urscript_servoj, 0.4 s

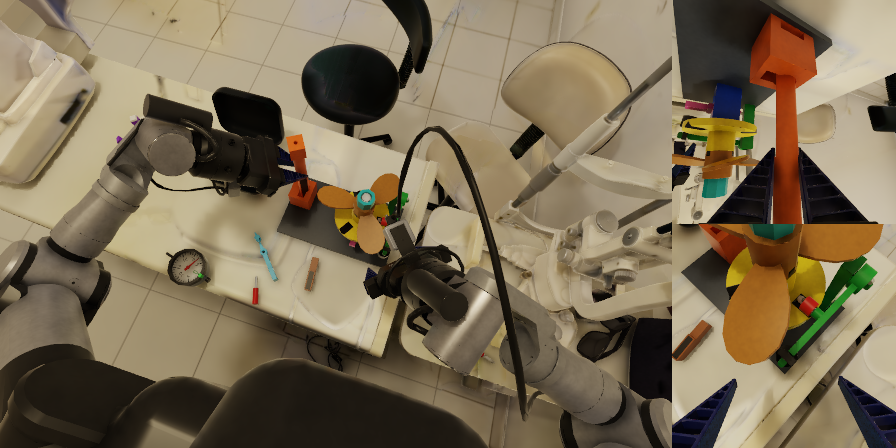R joints -46 -50 43 -134 -46 83 -56, 354 -61 103, 42 37 -83, 68 -73 2, 102. L joints -29 55 -11 -96 88 63 -49, 473 176 133, 38 -61 -70, 85 52 1, 24. Camera 163 0 786, 32 10 -94, 31 -95 0
servoj([-0.7995, -0.8708, 0.7477, -2.3392, -0.8032, 1.4459, -0.9768]) # right
rq_move(2) # right
servoj([-0.5094, 0.9630, -0.1910, -1.6780, 1.5412, 1.1033, -0.8556]) # left
rq_move(196) # left

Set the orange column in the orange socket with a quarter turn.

rq_move(0) # right
servoj([-0.7019, 0.9136, -0.2347, -1.3486, 1.6996, 1.3239, -0.4789]) # left
rq_move(255) # left
